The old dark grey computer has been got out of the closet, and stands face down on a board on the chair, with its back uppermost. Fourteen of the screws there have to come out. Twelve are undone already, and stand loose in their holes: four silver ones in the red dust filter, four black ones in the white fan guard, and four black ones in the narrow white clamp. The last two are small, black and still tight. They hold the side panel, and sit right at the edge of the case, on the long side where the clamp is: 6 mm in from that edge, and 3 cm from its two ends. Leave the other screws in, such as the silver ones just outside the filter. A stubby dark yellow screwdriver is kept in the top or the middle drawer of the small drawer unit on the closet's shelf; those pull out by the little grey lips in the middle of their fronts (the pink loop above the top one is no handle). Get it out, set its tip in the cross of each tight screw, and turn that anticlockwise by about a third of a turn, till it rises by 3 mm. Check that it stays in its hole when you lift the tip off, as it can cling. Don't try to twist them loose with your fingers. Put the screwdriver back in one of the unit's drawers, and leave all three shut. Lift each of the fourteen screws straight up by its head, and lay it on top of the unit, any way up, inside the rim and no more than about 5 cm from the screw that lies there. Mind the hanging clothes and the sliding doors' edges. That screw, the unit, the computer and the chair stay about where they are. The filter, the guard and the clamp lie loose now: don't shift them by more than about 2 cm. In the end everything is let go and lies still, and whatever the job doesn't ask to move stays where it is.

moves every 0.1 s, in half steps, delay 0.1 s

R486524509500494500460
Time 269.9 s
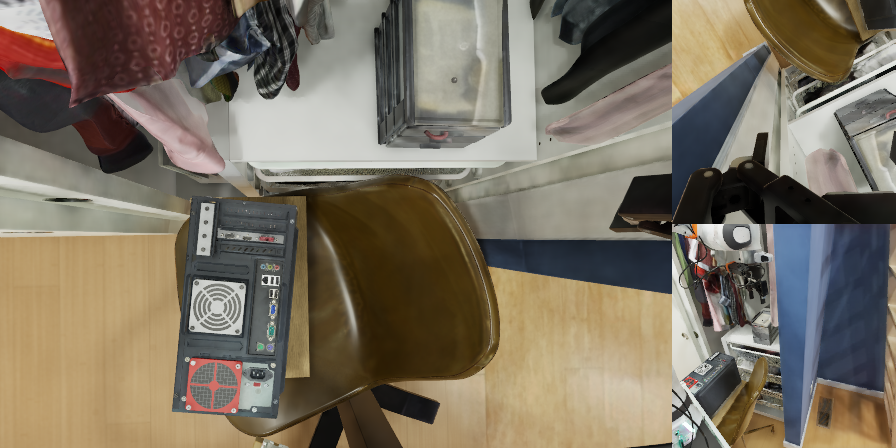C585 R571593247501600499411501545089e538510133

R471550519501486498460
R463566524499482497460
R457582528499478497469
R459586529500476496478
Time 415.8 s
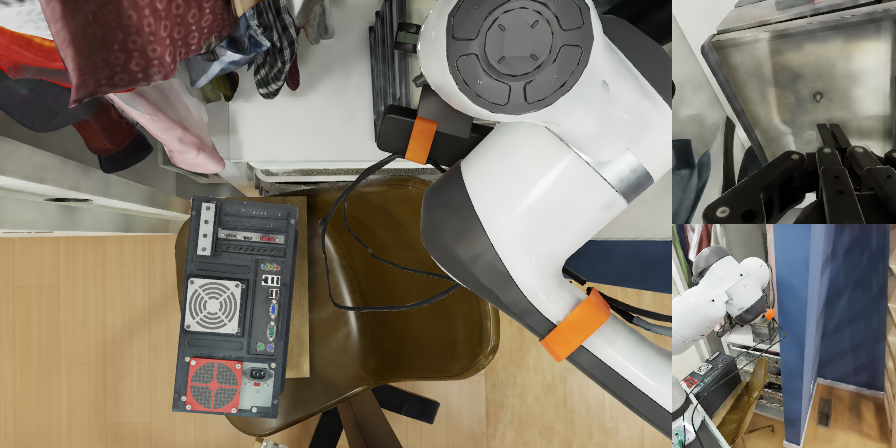C585 R545642303520592534403513521006e593552181

R501500496
hold
hold
hold
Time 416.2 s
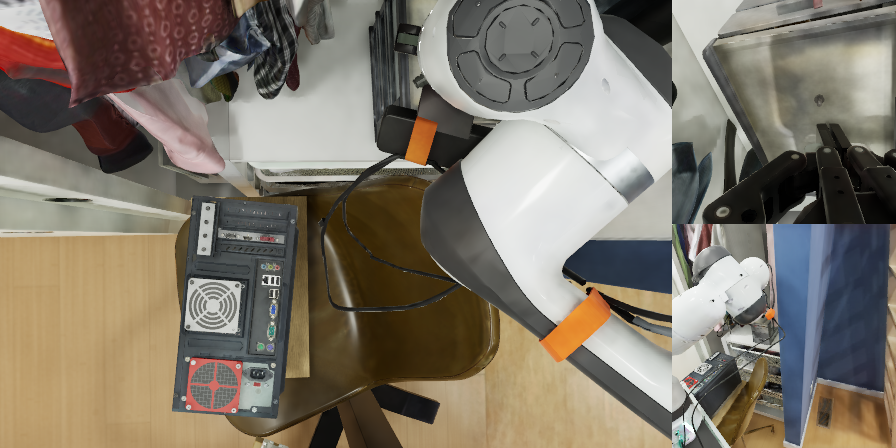C585 R545642302520592533403513522006e593552181

hold
R500498500500500500515
R500498500500500500515
R500498500500500500514
R500498500500500500511
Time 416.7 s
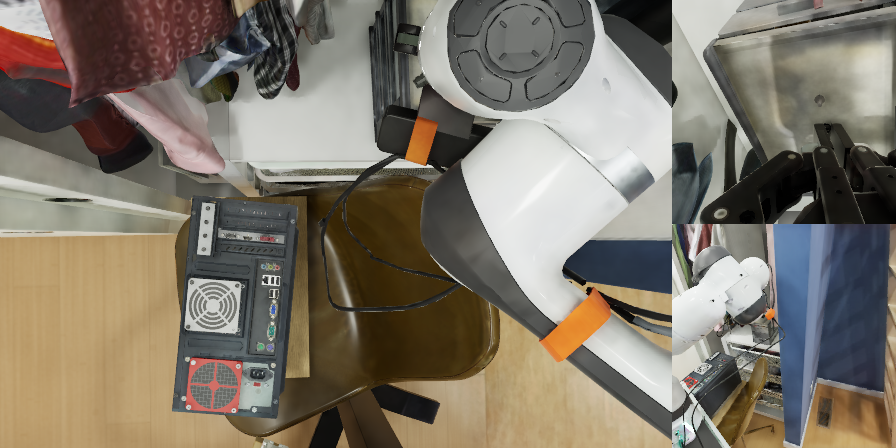C585 R545642302520592533403513522018e593552181

hold
hold
hold
hold
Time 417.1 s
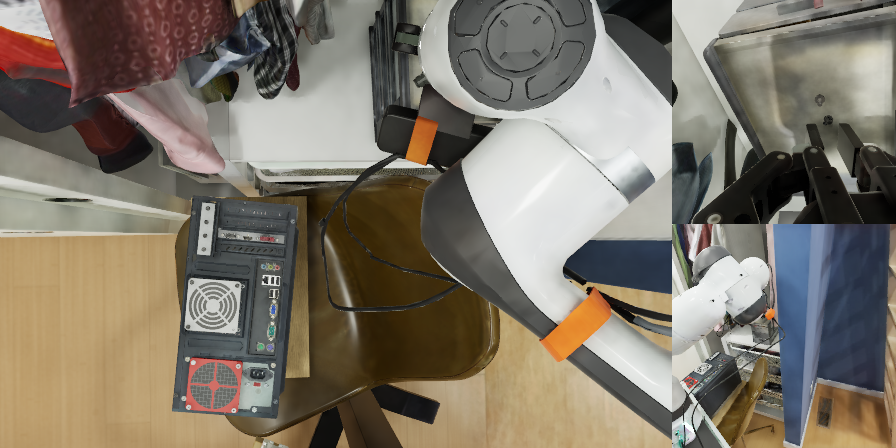C585 R545642302520592533403513522021e593552181

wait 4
R480488479
R462478460497500501500
R454474448
R447480431496500500500
R449490420496502500500
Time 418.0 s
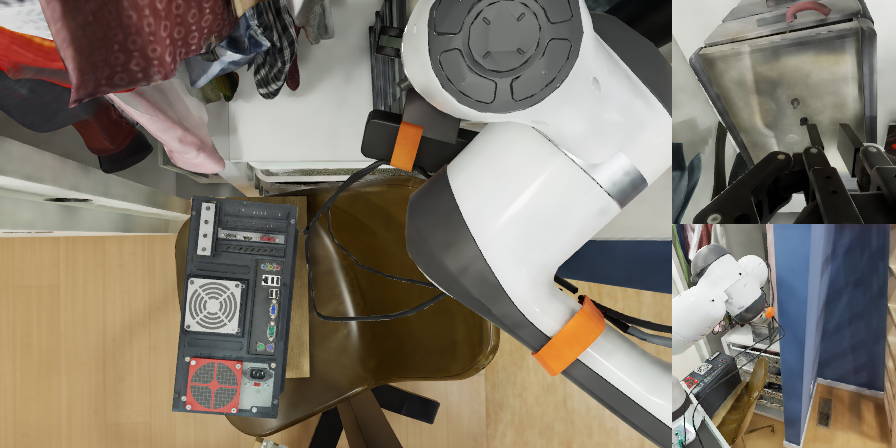C585 R538638298518593531403512520021e592551181

R448498412496502500500
R466502431
R468508432497502501500
R465514429497504503500
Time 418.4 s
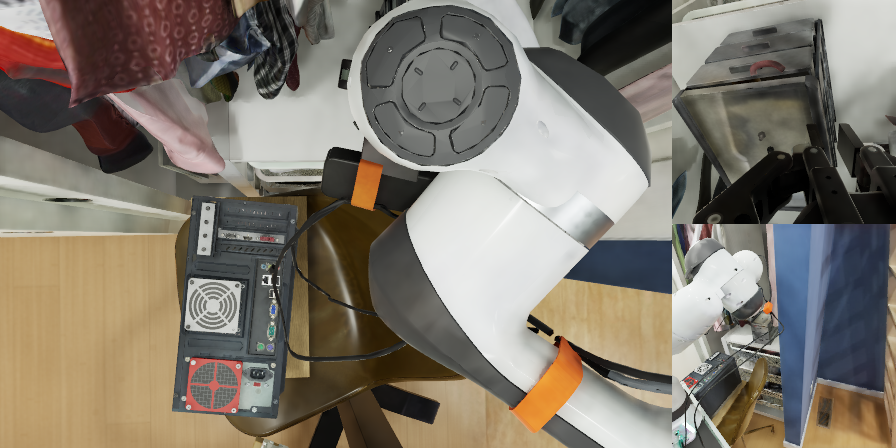C585 R530638289517594528402512518021e591548179

R455518421497504503500
R468512438
R466516438499502502500
R462520436497502501500
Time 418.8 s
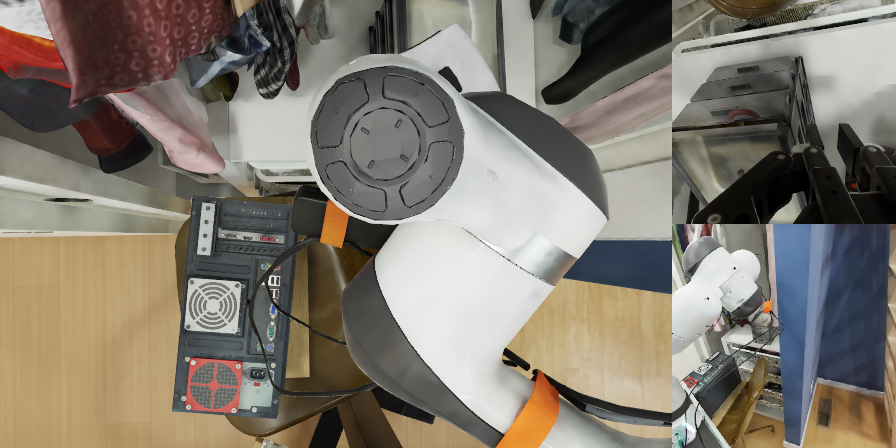C585 R523641280515596525402511517021e591547178

R454526429497502503500
R466518444
R461520444499502504500
R456524442
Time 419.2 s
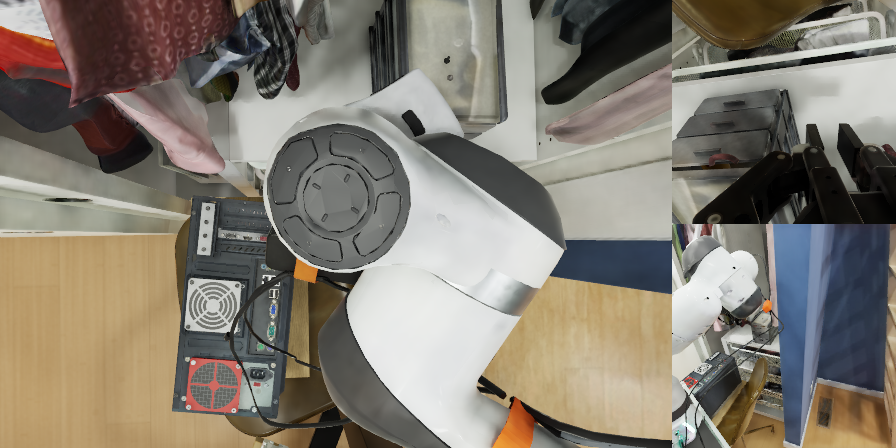C585 R517646271514597522402511516021e591547178

R445532436498502506500
R454524452
R450528453
R448534450500502506500
